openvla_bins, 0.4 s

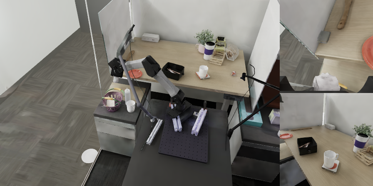R -204 -147 1828, -17 -10 98, 96 19 18, 44. Camera 1354, -1 -76 -66

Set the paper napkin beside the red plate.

131 114 121 133 122 124 0
